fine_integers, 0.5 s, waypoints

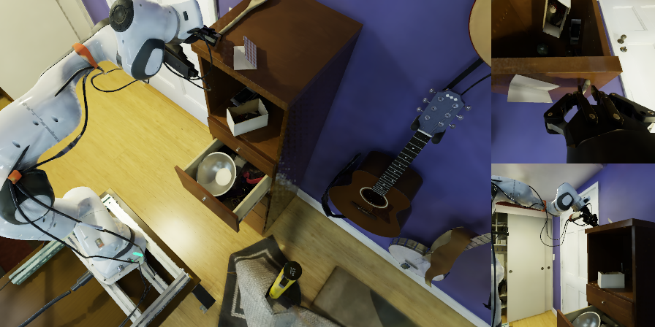R 622 61 620, 77 4 -64, -5 100 0, 28. Camera 116 -532 1284, 33 31 -89, 68 -73 0
62201,6142,61973,-545,22648,267,2774

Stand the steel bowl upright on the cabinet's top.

55256,4404,60488,-134,23415,1447,2827
